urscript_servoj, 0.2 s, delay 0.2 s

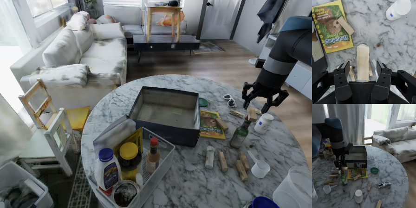R joints -215 -88 109 -111 -90 27, 470 -164 217, 0 0 -100, -88 -48 0, 52. Camera 376 437 585, 57 -54 -62, -66 -75 4
servoj([-3.7500, -1.5389, 1.9025, -1.9323, -1.5724, 0.4656])
rq_move(99)

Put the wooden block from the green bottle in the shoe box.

servoj([-3.7484, -1.5289, 1.9303, -1.9694, -1.5726, 0.4757])
